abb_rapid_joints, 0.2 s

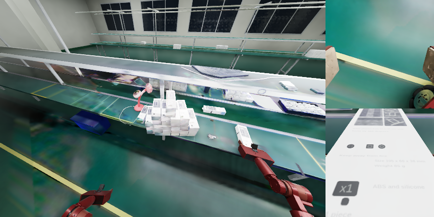R joints 131 -66 -77 -74 18 18 4, 675 -612 26, 88 -31 -35, -33 -94 0, 74. L joints 63 89 -74 -78 8 51 -19, 437 404 -203, 35 0 -94, -1 -100 0, 74. Base. Camera 357 0 666, 74 0 -68, 0 -100 0
T_ROB_R: MoveAbsJ [130.7,-66.0,-76.6,-74.4,17.7,17.6,4.1], vmax, fine, tool0;
T_ROB_R: g_MoveTo 74.0;
T_ROB_L: MoveAbsJ [63.1,88.7,-74.1,-78.4,8.1,51.3,-19.1], vmax, fine, tool0;
T_ROB_L: g_MoveTo 74.0;
Set_base [0.0,0.0,0.0];

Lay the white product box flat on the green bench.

T_ROB_R: MoveAbsJ [128.8,-66.5,-75.5,-77.4,17.7,18.7,4.1], vmax, fine, tool0;
